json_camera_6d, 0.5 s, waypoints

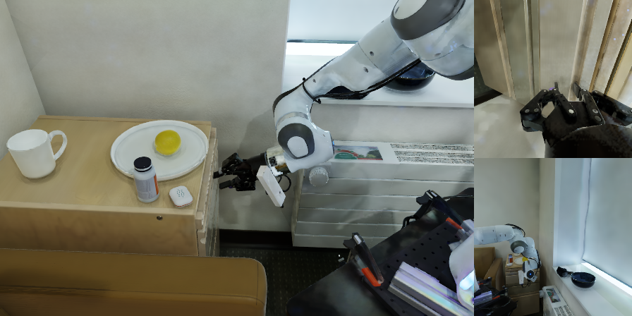R -53 67 1094, -90 31 31, -44 -70 -57, 40. Camera 829, 0 -77 -64
{"arm": {"position": [-0.053, 0.067, 1.094], "rotation": [-0.040, 0.644, -0.764, -0.436, -0.699, -0.567], "gripper": 0.040}}

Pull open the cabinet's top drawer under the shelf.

{"arm": {"position": [-0.064, 0.070, 1.099], "rotation": [-0.043, 0.636, -0.771, -0.420, -0.711, -0.564], "gripper": 0.040}}
